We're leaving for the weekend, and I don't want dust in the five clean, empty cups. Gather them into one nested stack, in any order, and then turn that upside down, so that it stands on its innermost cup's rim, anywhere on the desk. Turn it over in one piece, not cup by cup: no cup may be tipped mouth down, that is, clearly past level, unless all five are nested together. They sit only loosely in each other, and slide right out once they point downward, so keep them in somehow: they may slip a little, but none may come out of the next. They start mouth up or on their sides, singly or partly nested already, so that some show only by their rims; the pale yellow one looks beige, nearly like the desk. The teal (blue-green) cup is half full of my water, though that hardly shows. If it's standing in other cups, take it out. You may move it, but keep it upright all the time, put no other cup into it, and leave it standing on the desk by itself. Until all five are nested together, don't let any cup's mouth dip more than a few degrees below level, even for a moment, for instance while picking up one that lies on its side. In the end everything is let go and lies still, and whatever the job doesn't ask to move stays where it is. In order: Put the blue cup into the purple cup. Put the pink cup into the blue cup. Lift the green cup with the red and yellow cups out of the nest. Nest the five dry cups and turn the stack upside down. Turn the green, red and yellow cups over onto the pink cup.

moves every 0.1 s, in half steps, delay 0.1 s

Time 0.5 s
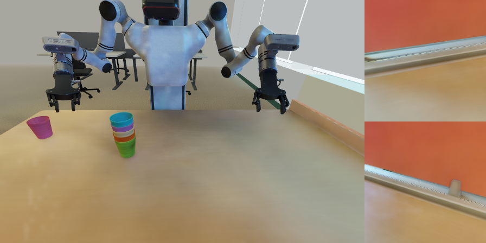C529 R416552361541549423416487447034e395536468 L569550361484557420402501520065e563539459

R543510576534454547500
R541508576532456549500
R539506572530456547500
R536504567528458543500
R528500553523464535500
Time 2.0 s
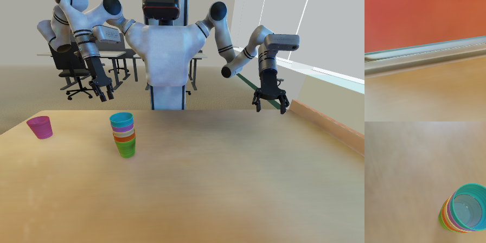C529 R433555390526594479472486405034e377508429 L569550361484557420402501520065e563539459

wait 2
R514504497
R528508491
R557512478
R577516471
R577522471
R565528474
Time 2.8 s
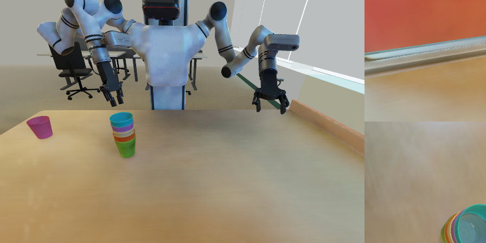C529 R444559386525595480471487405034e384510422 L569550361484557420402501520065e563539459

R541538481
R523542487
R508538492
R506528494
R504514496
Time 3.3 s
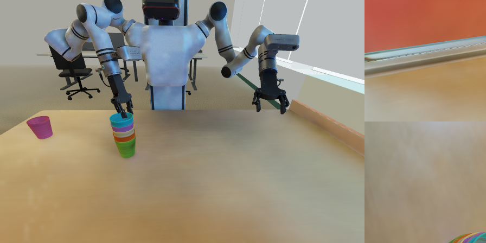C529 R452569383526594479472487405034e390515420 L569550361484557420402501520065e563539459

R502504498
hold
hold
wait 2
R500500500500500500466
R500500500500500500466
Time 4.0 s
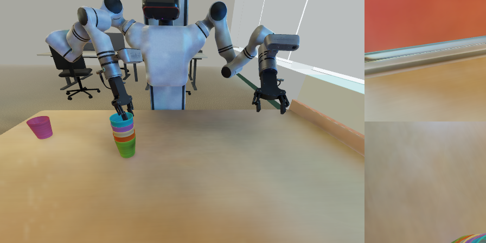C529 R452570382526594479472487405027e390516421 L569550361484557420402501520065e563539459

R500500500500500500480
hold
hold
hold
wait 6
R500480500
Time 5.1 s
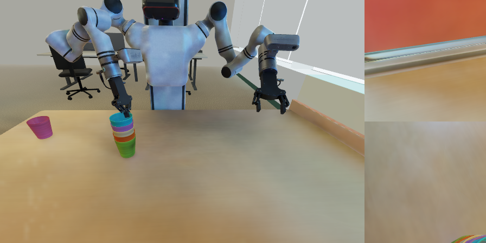C529 R452570382526594479472487405003e390516420 L569550361484557420402501520065e563539459

R500460500
R500434496
R500420496
R487426485496502500497
R473436477498506500497
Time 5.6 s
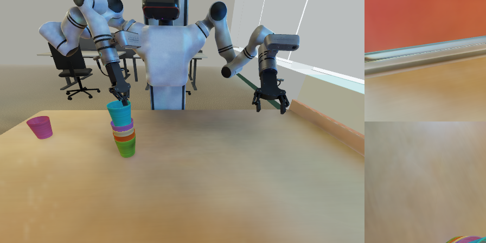C529 R452556383526594480471487405003e390509415 L569550361484557420402501520065e563539459

R449464464500514502497
R436488454498516500497e459474519
R428500451498518500497e457482528
R426502451498520500497
R430508451498520500497
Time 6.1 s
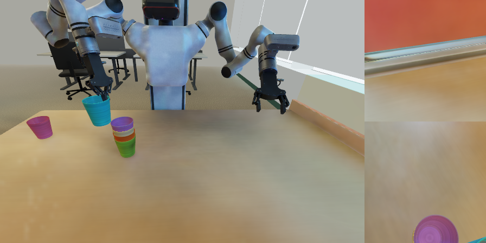C529 R438551373523594476460487409003e383503417 L569550361484557420402501520065e563539459

R432516451500518500497
R436524452500518500497
R436530454498518500497
R438538456498516500497
R440542458500516500497
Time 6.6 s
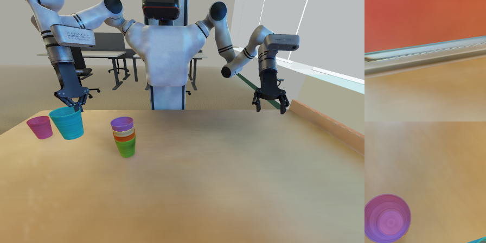C529 R421557361519594473447487416003e379504422 L569550361484557420402501520065e563539459

R443546460500516500497
R445548462498514500497
R447550464500514500497
R449552462500514500497
R451550460498512500497
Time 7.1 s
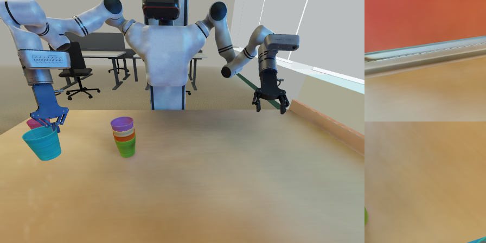C529 R406570351515594471436487424003e380507424 L569550361484557420402501520065e563539459

R451548460498512500497
R453548462498514500497
R457546464498512500497
R475540475500506500497
R489534484
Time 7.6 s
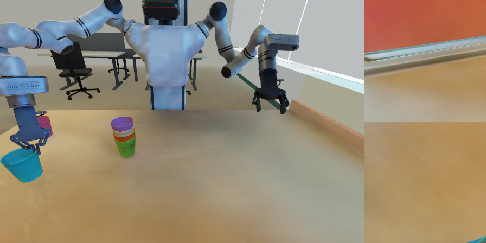C529 R393584343512594469429487431003e383509421 L569550361484557420402501520065e563539459

R500528490
R502526496
R502514496
R500504496
hold
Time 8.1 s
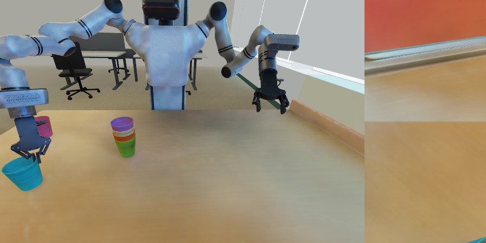C529 R392590342512594469428487432003e386511420 L569550361484557420402501520065e563539459

hold
hold
R500500500498502500531
R500500500500502500531
R498500500500500500523
R500496498500500500506
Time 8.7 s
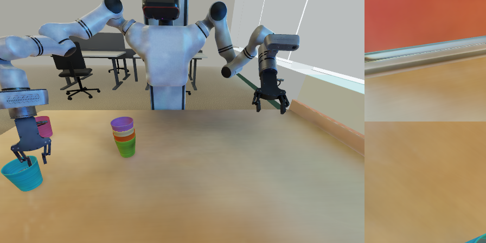C529 R392590342512594469428487432030e386511420 L569550361484557420402501520065e563539459

hold
hold
hold
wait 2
R500484502
R500466504
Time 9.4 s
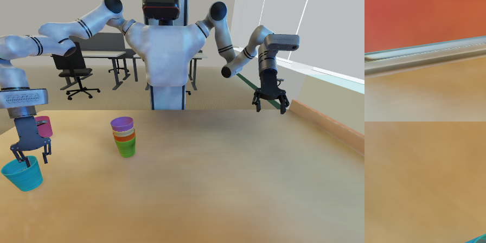C529 R392589342512594469428487432033e385510420 L569550361484557420402501520065e563539459

R481440521502486504500
R465424539504472508500
R434426560510450512500
R417436577515428517500
R409452581515426519500
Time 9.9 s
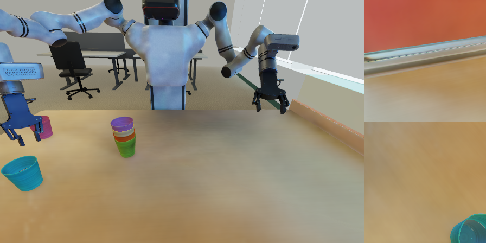C529 R384574352514597478454487412033e379501422 L569550361484557420402501520065e563539459

R413464579515424519500
R409484585517422519500
R411494581517422519500
R417514579515428519500
R421526575515432517500
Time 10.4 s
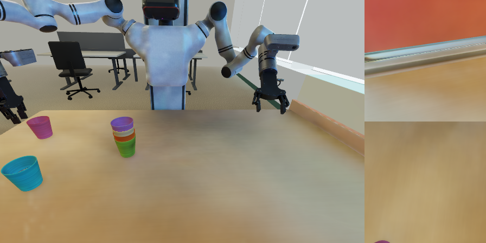C529 R362569373504600500530499405033e375490422 L569550361484557420402501520065e563539459

R431532568513446515500
R444530550510458512500
R461524537506470508500
R473516525504482506500
R485508513504490504500
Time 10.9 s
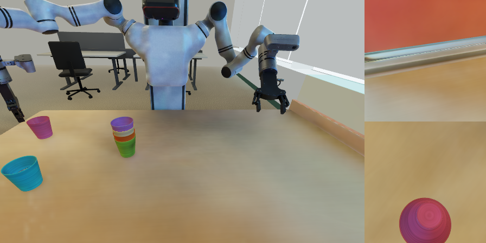C529 R348575386492599508566512426033e371492429 L569550361484557420402501520065e563539459

R492504506
hold
hold
hold
R510510510
R521518521
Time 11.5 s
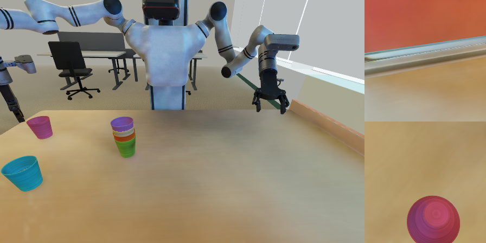C529 R347576388490599509568514428033e370493430 L569550361484557420402501520065e563539459

R533536535
R538550543
R525556535
R507556520
R500544510
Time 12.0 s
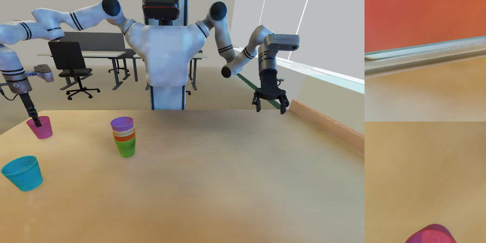C529 R354586395490599509568513428033e368499438 L569550361484557420402501520065e563539459

R500534506
R498518504
R500506504
hold
hold
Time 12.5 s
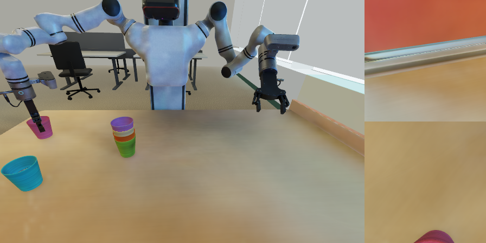C529 R354592395490599509568513428033e369502439 L569550361484557420402501520065e562539460

hold
R498502502500500500466 L484508503500504500500
R498500502500500500466 L468514507498508502500
R500500500500500500480 L433528516498518504500
L407540521496526504500e472512547
L389550526496530506500e470512557
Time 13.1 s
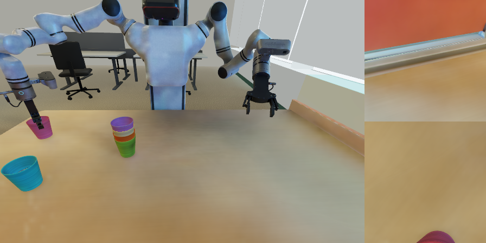C529 R354592396490599510568514428002e369502439 L559554363475556421405501530065e558541463

L389554530496530506500
L383556530498530508500
L379554530498530508500
R500482500 L381552528496530508500e483500535
R502466498500502500498 L381552528496530508500e499496532
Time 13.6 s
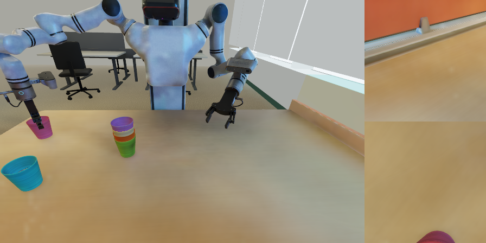C529 R354591396490599510568514428002e369502439 L528568371450551430418499558065e548544472

R530442487498520500498 L391556530498530504500
R559424474498536500498 L387554528498530506500
R579414463500542498498 L381550528496532506500
R587410461500548498498 L379548528496532506500e509500484
R596410459498550500498 L387546524496530506500e513500474
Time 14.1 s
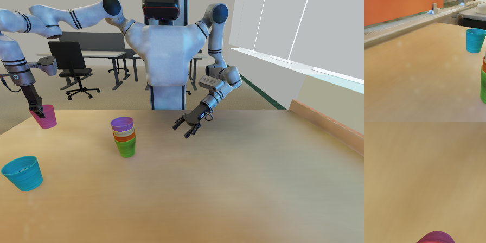C529 R366574391494599512543514411002e370496433 L497583378430547446439499579065e545544474

R597414464500550500498 L399546522496528504500
R603422462500554498498 L415536517498522504500
R611430462498558498498 L423526515498518504500
R619444464500562498498 L450518508498514502500
R625456465500564498498e548472448 L466510507498510502500
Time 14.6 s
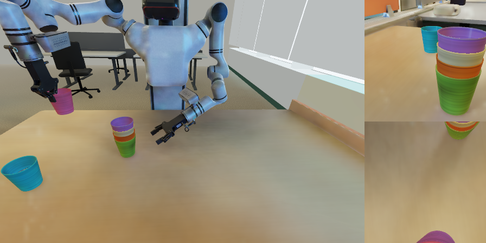C529 R393554381500599513488513402002e378490418 L474593384418543462458500591065e546544467

R631474467500566498498e548476454 L484502499e525496485
R631484467498568498498 L494500500e530496491
R629496475498564498498 L506502496
R623502479500560498498 L504502500
R601502484500548498498e545496474
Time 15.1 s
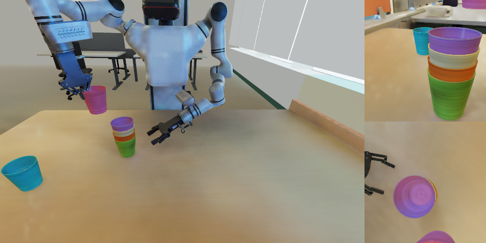C529 R425549373509599509429513431002e391488407 L471594384417542464460501592065e550543463

R583502487500536498498e535490481 Le532494489
R556500492498524498498 Le538492487
R540500495500516498498 L506502496
R520502499500508500498
R506502498 L496500504
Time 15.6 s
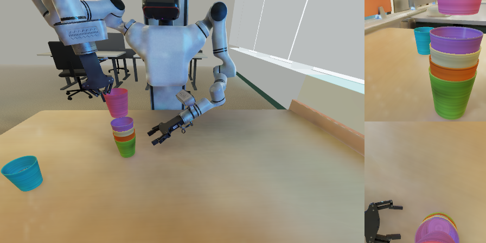C529 R441549371512599506413514453002e399487403 L471594384417542464460501592065e554542462

R500500500
hold
hold
hold
hold
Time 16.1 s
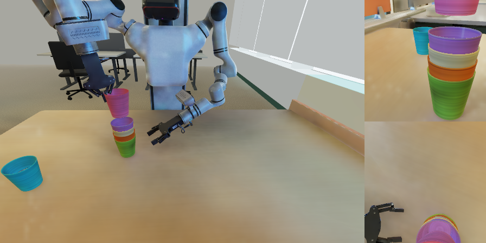C529 R441549371512599506413513453002e400488402 L471594384417542464460501592065e554542462

hold
R502520500
R504538498
R504558502
R502570502
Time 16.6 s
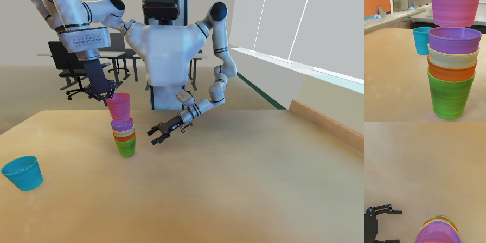C529 R442555370512599506413513453002e400490403 L471594384417542464460501592065e554542462

R500564502
R500554502
R502540502
R500532502
R502518500
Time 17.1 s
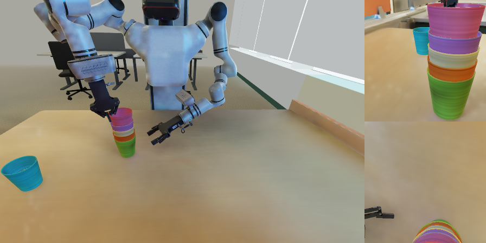C529 R442568370512599506413513453002e399498405 L471594384417542464460501592065e554542462

R500506502
hold
hold
hold
R500500500502500500522
R500500500502500500522
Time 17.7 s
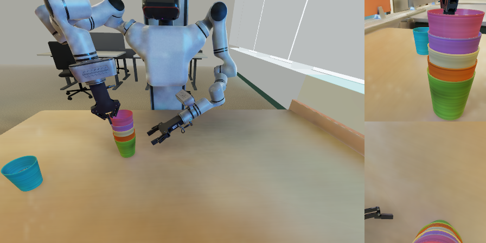C529 R442569370512599506413513453005e399499405 L471594384417542464460501592065e554542462

R502500500500498500516
hold
hold
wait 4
R500480500
R498460500
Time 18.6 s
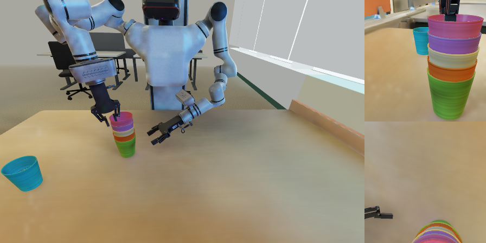C529 R442569371511599507413513453023e399498405 L471594384417542464460501592065e555542462

R474426493
R452402488 Le524492489
R415404481494500502500 L486504493e519492477
R391416480492500502500 L479508483
R371452481494502502500 L449514478
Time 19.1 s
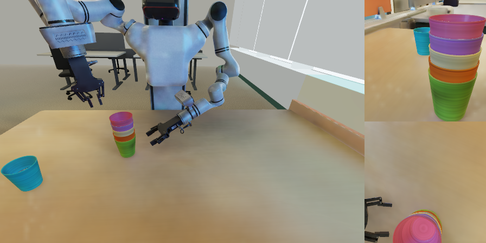C529 R430550368511599505414512450023e394487405 L469594383417542464460501592065e556541459

R369480481494502502500 L429518473
R390512486496504502500 L431516475
R414528487496504502500 L443516480e468492453
R442528492 L459514484e481490459
R460520497 L473514485
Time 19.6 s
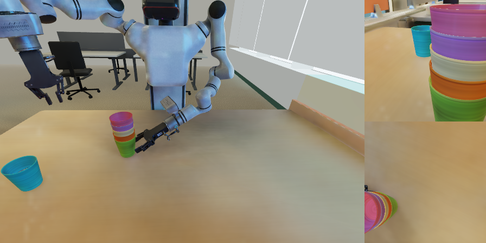C529 R404549365511599501414510449023e384483412 L455599378417542464461501592065e546541449

R482508497e490494510 L476514489
R490502500e492492508 L474512491
R498496496 L476512491
L482512489
L492508492
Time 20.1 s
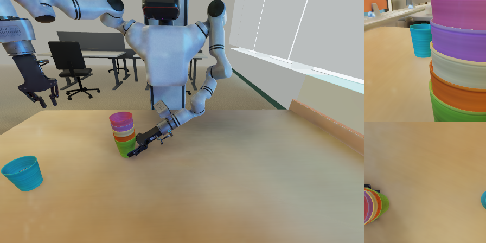C529 R400551364510599501414509450023e382483413 L449602375416542464461501592065e542539442

L500504494
L504506498
L504506498
L504506498
L504506498
L504504498
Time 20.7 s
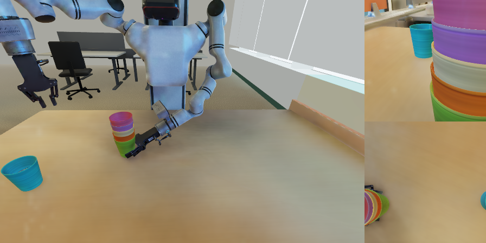C529 R400551364510599501414509450023e382483413 L448602374417542464461500592065e541538440

L504504498
hold
hold
hold
hold
L500500500502500500460
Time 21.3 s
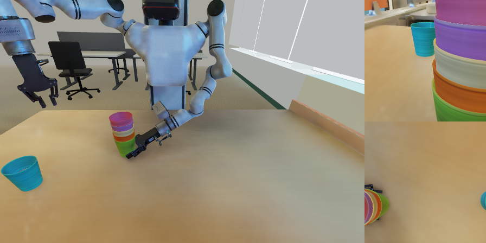C529 R400551364510599501414509450023e382483413 L448603374417542464460500592065e541538440

L500500500502500500460
L500500500500500500460
L500500502500500500460
L500500502500498500460
hold
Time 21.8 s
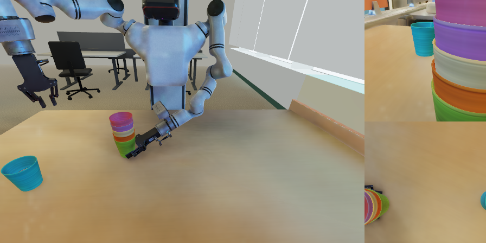C529 R400551364510599501414509450023e382483413 L448603374417542464460500592060e542538440

hold
L502488500502502496490
L506476500504502492490
L522470495505508476490
L538474493509512462490
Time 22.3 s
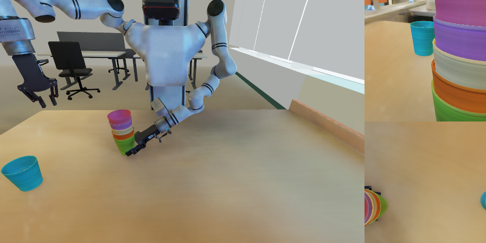C529 R400551364510599501414509450023e382483413 L449600376419548467461496592060e546532435

R514508503500512500500 L563468484506516452490e515288320
R528516505504524498500 L581464479506516446490e467272355
R556536512510546496500 L597462470508512446490e463318421
R580548513514568497500 L593464477504516450490
R597558518518576495500 L604486498506520450490
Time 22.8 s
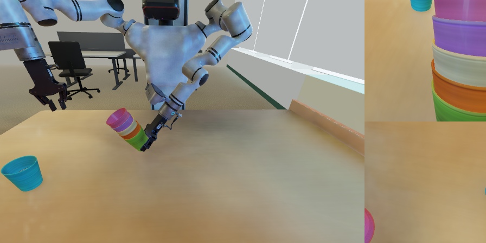C529 R408555365512599502403512478023e384487412 L466594375443581484470498595060e548493406

R603562518520584493500 L606490504510516450490
R609564518518584493500 L604494500512512450490
R607564520518584495500 L602498504510512450490e478494499
R607564520520584495500 L594506509510512450490e470514499
R607564520520586493500 L592514509510514450490
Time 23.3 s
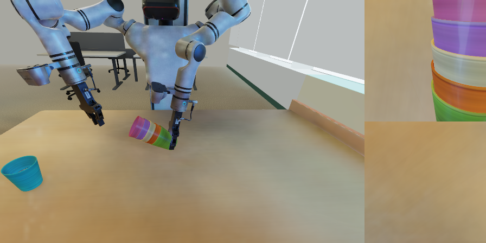C529 R434571369521598506421513560023e392500409 L494593375485599497482500598060e541482404

R603560520518580493500 L568514511508514456490
R595558520516574495500 L550516512505512460490
R580548515514562497500 L530516511505510466490e437552516
R568538514512550496500e540550513 L520516511505510472490e441560520
R546526510506534496500e530538513 L515524515505506480490
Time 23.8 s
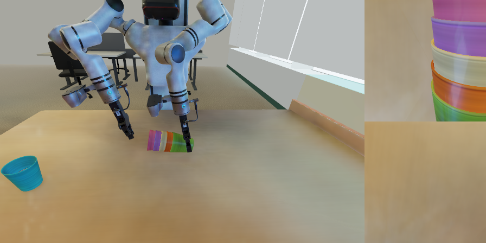C529 R458584372528596503480503598023e402513411 L510595375521598501491500600060e526489406

R532518511504520496500 L508526510503504486490
R514510505502510498500 L502518506500504492490
R506504502 L500508508
hold
hold
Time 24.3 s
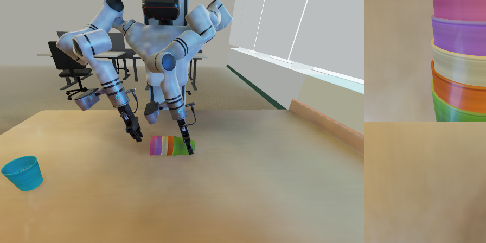C529 R463587374530595501494501600023e406518412 L511599377529596502494500600060e518496409

hold
hold
hold
hold
R512508500 L500502500500500500514
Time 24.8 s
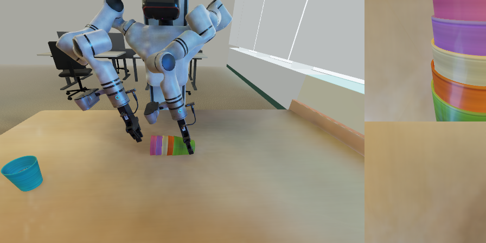C529 R463587374530595501494501600023e406518412 L511599377530595502494500600060e519496409

R526514501
R536516505 L500502500500500510500
R540514503 L498502500499500520500
R534506503 L502500494499498536500e633488475
R526496503 L500502492496498550500e668504490
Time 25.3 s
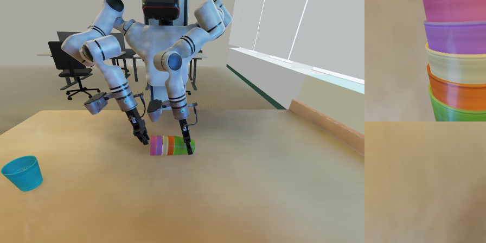C529 R470591374530595501494500600023e410519412 L510600378519598502495499600063e529494407

R512496500 L512502488494496556500
R504498500 L512502492496496558500
L508504496498494558500
L506506500498494558500
L506506502500494550500
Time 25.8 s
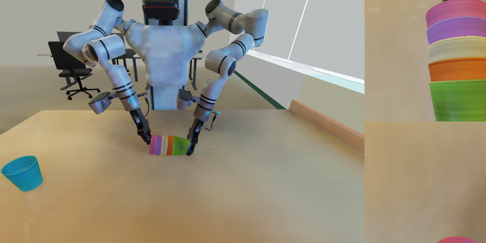C529 R472590374531595501494501600023e412519411 L508600377467594498498501600063e566499413

L506506500503490540500
L498504504503494528500
L496504508503496520500
L494500504502498510500
L496500504
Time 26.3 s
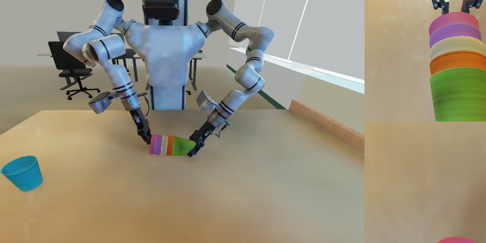C529 R472590374530595501494501600023e412519411 L509601376443582496494500600063e574510423

L496498502
hold
hold
hold
L498500500500500502460
L498500500500500502460
